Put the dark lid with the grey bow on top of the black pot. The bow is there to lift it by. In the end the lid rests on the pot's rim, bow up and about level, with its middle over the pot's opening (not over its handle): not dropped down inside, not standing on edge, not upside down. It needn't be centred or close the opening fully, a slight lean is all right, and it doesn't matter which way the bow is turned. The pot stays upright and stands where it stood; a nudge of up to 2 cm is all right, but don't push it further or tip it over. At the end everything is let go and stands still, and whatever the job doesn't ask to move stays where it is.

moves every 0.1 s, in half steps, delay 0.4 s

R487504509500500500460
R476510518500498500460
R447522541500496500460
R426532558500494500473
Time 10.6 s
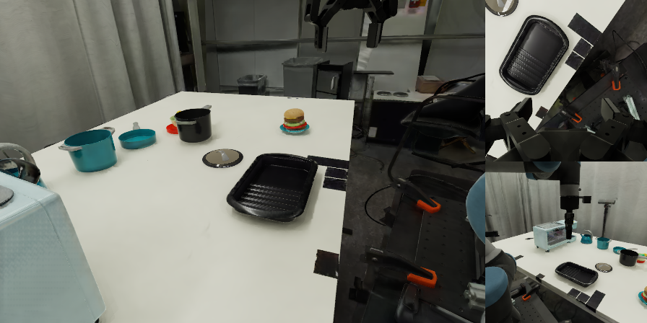C528 R544518373502600499598498520085

R400542576500492500488
R390548581500490500500
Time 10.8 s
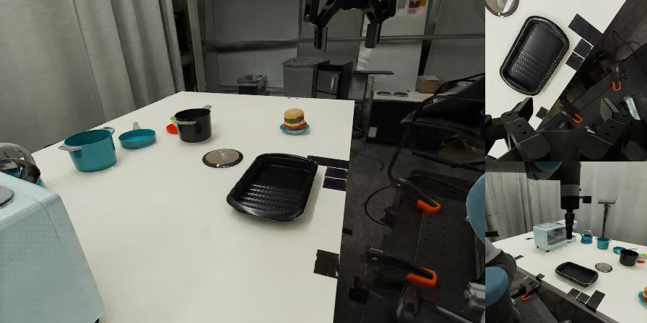C528 R542518374502600499598498520067

R385554586499490502500
R385558586499490502500
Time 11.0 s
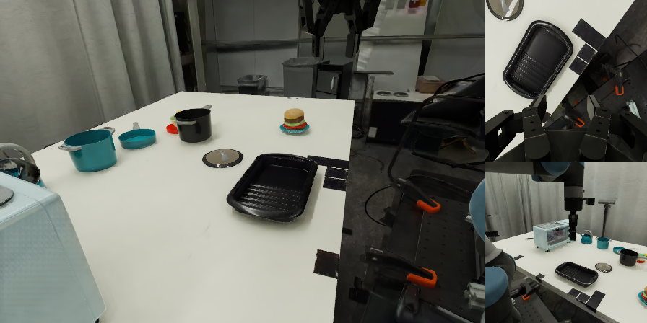C528 R536521379502600500598499522043

R390564583499490502500
R390568581500488500500
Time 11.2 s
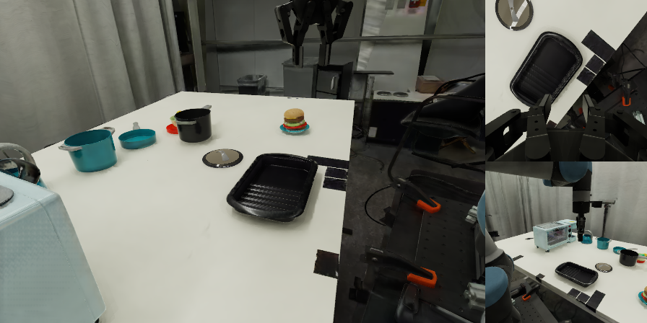C528 R526525386502600500597499525040

R397580577500488500500
R400590574500488500500
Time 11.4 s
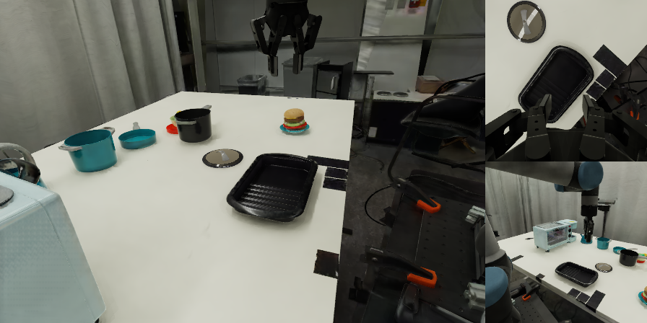C528 R516530395501600500596499528040

R414610563500490500500
R424620556498492499500
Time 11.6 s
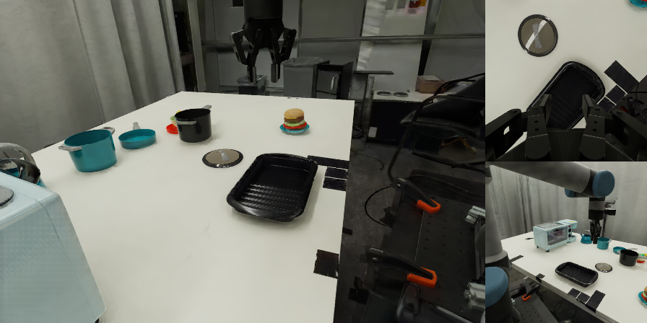C528 R506536402500600500595500531040

R448626537
R466620526498496499500
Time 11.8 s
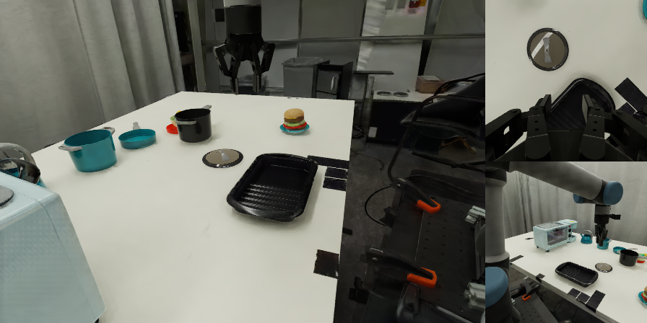C528 R497543409500600500594500535040

R485592508
R494568500
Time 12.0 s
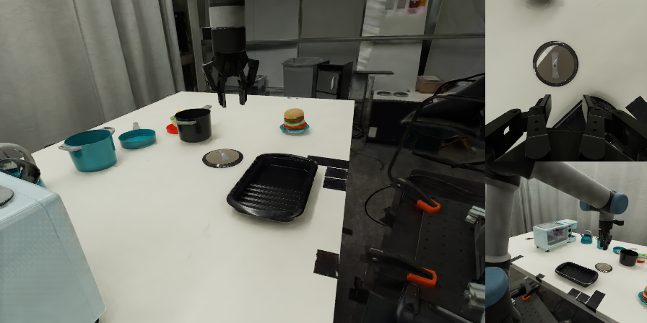C528 R490554415500600500593500537040

R499534496
R501518496
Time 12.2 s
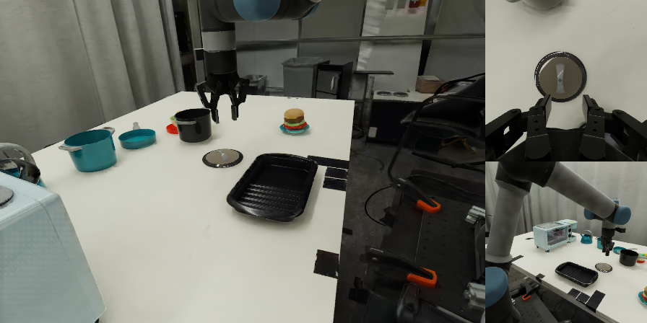C528 R486565418500600500593500538040

R502506494
R502504494
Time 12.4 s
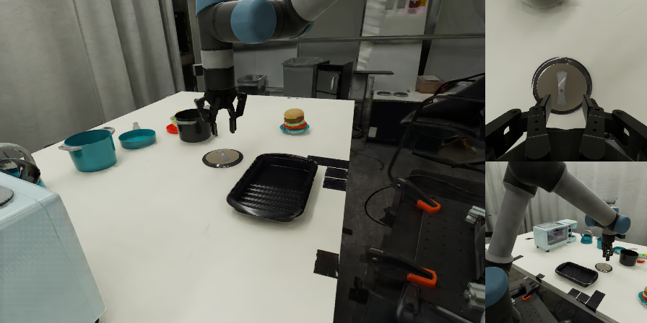C528 R485571418500600500592500539040

R502504494
R502502499
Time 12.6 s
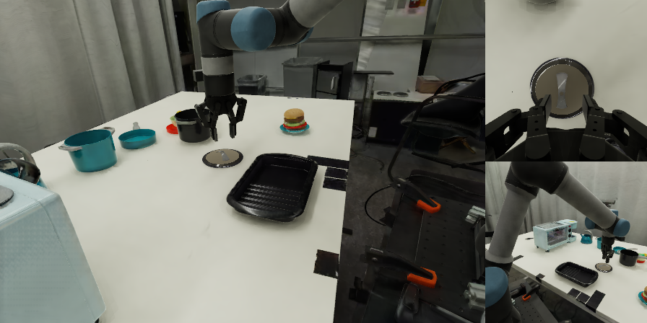C528 R485572418500600500592500539040

R501502498
hold
R495510495
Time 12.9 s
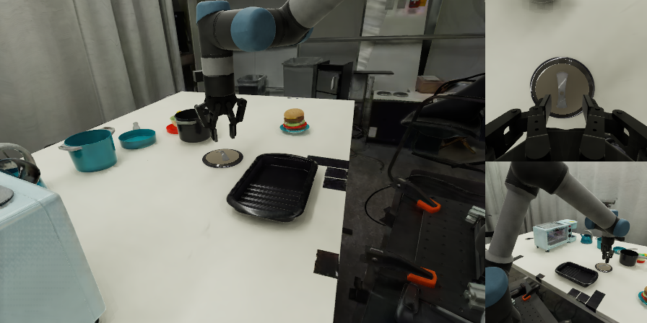C528 R485573418500600500592500539040

R490516491
R490534491500502500500
R491546493
R497546497
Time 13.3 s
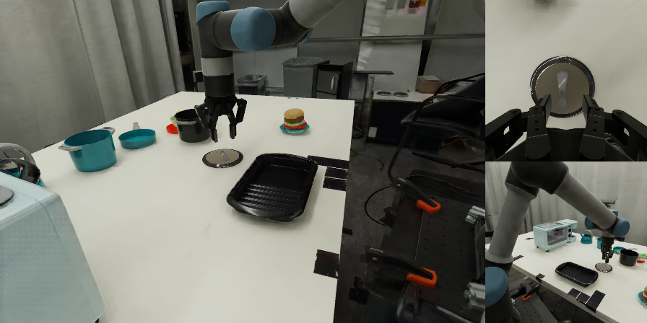C528 R485573418500600500592500539040

R499532498
R501518498
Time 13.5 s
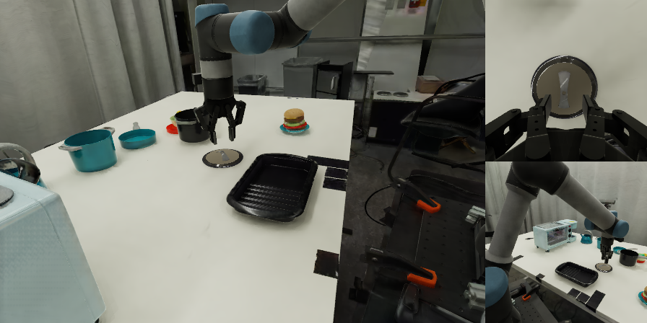C528 R484575417500600499592500539040

R500512500
R500508500500502500460
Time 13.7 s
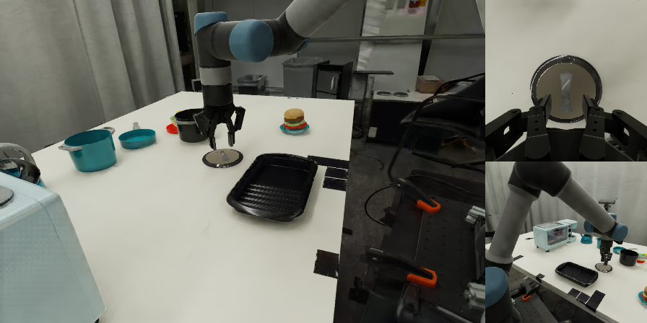C528 R483580416500600500592500538040

R500504500500502500460
R500502500500502500462
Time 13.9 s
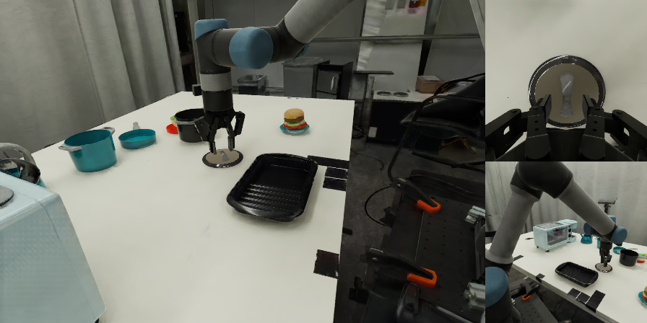C528 R483582416500600499592500538040

R500502500502500501478
R500502500502500501488
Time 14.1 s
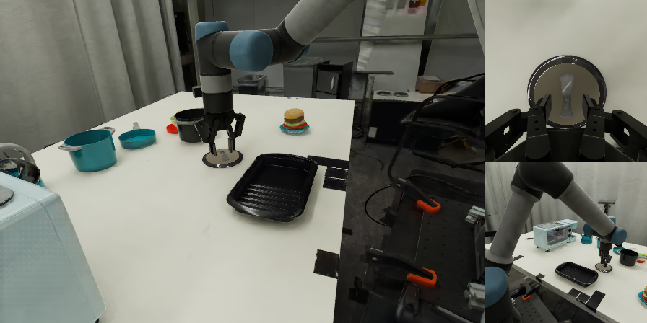C528 R483582416500600499593500538038

R500502500500500500488
R500502500498500499488
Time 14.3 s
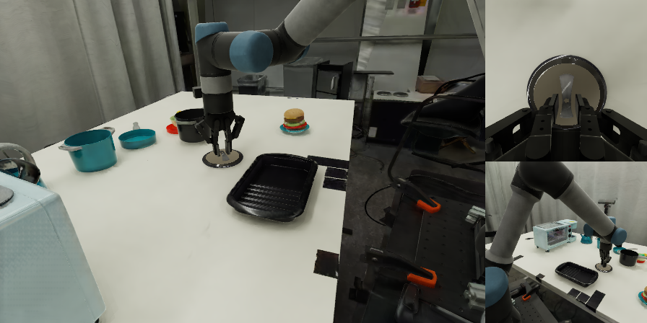C528 R483583416500600499593500537012

hold
R500488500
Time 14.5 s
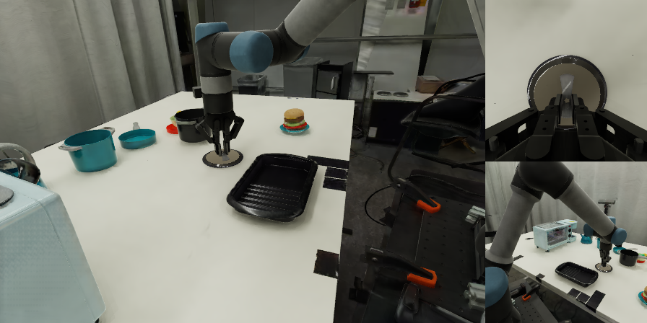C528 R483583416500600500593500537012

R500476500
R499444502
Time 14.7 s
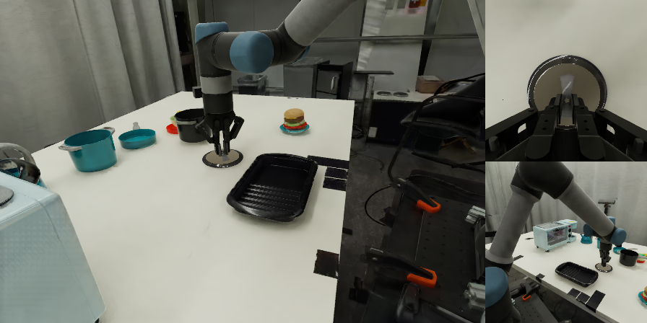C528 R483583416500600500593500537012

R499418502
R492386512
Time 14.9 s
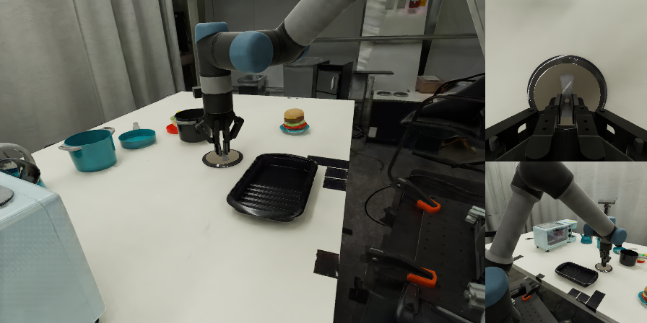C528 R483582416500600499593500537012

R487370523
R467384557
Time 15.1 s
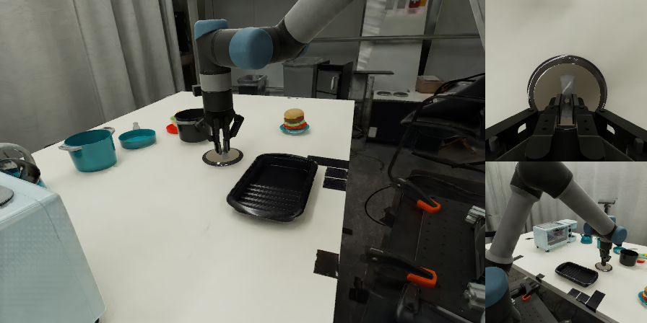C528 R483580416501600499593500537012

R452406584
R436448611
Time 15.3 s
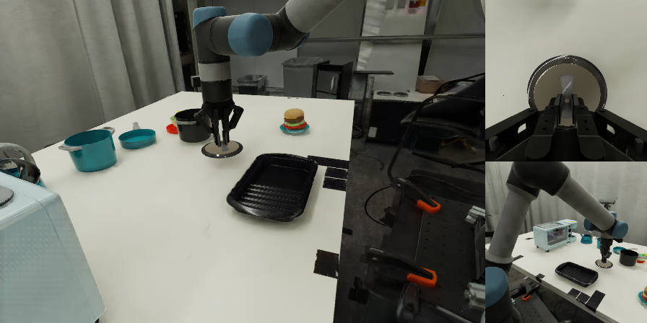C528 R483571416501600499593500537012

R434470617
R441494608
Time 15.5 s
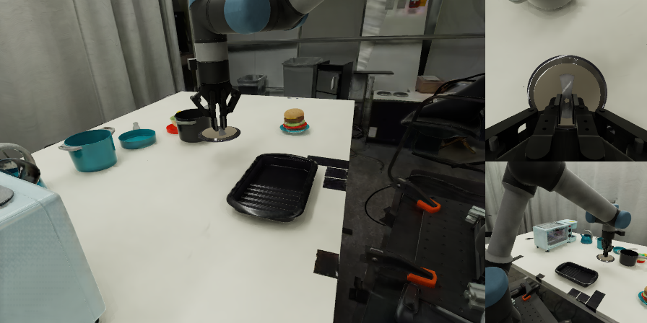C528 R481559419501600499593500537012

R449500594
R465504567
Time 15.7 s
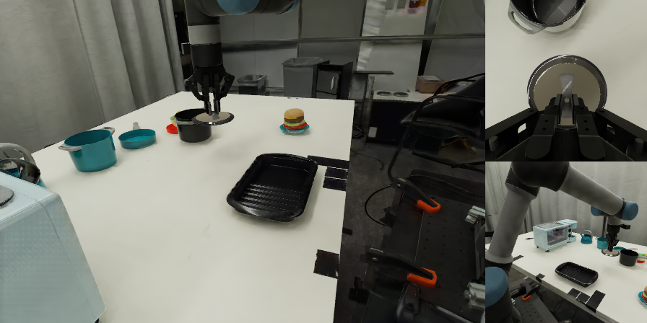C528 R475553429501600499593500537012

R476502547
R490500522
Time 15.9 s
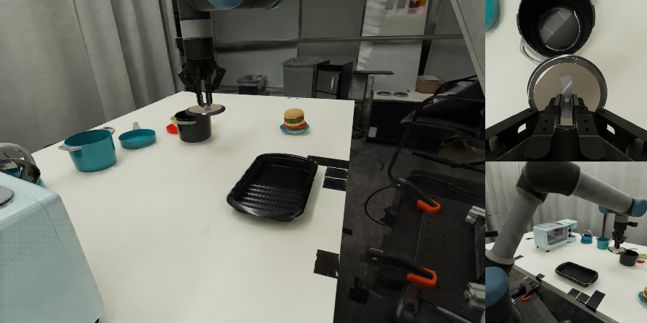C528 R469553439500600499593500537012

R497498512
R501498504
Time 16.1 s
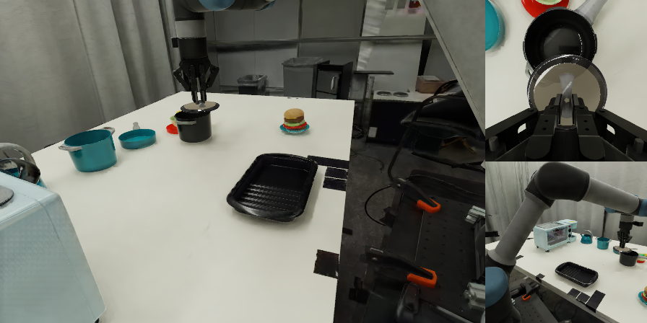C528 R465554446500600499593500537012

R501498504
R501498502
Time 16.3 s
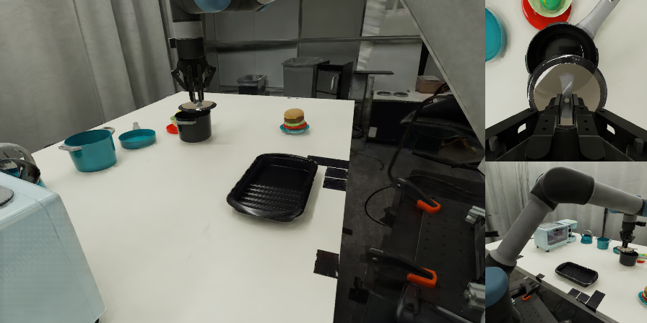C528 R464554448500600499593500537012

hold
hold
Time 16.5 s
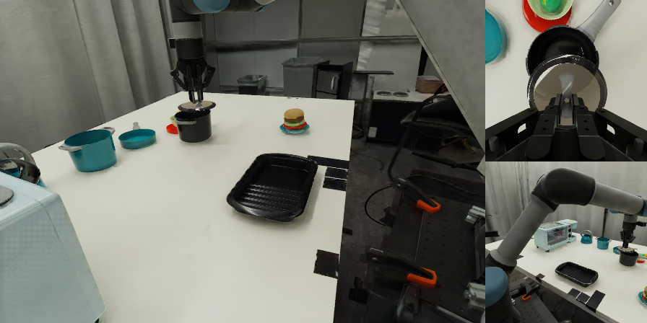C528 R464554448500600499593500537012

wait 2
R493498510
R486498519
R475508539
R468520549
R472532540
R485540523
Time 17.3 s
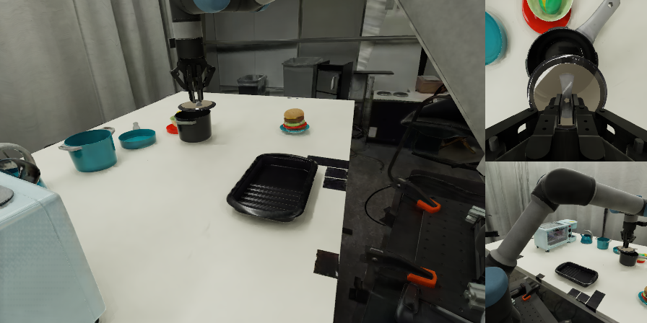C528 R463554450500600500593500537012

R496536505
R499528504
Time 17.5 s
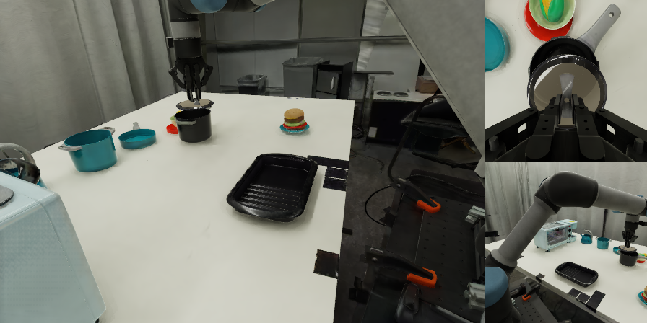C528 R460555454500600500593500537012

R501520498
R501518498
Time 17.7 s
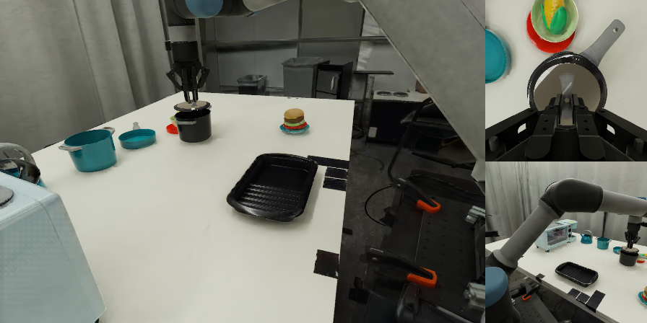C528 R459558457500600500593500537012

R501514498
R501510498
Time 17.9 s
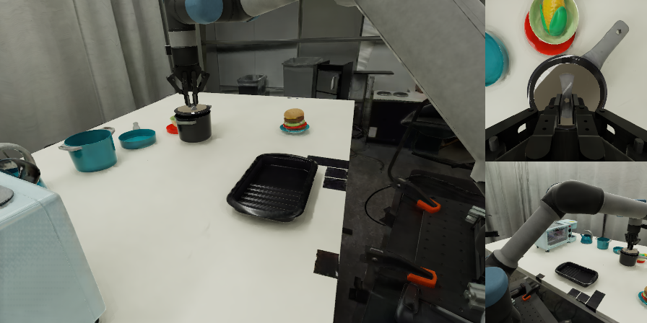C528 R458560457500600500593500537012

R501508498
R501506498
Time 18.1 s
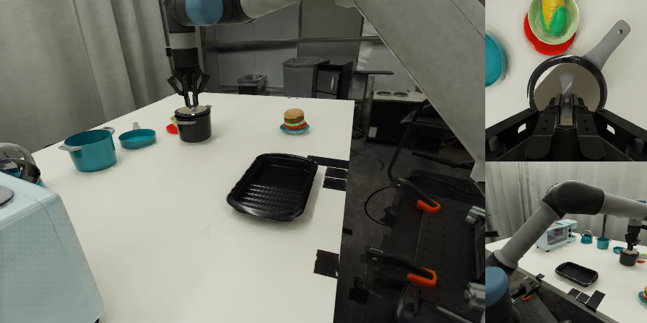C528 R458561457500600500593500537012

R501506498
R501506498
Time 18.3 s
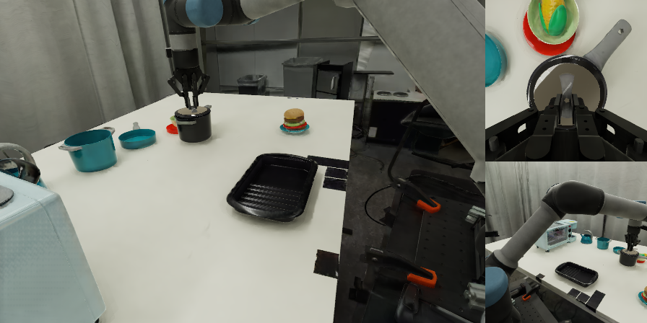C528 R458561457500600500593500537012

R501504498
hold
